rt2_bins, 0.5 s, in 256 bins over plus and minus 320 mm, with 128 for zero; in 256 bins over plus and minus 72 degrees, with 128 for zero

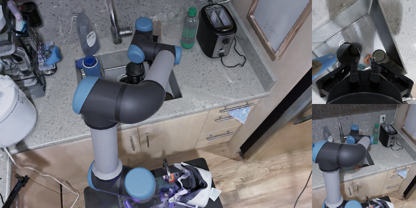R 581 -181 219, 0 0 -100, -52 -85 0, 36. Camera -204 -2 1251, 47 -14 -87, -28 -96 0

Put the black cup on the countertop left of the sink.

0 129 130 129 128 128 130 148
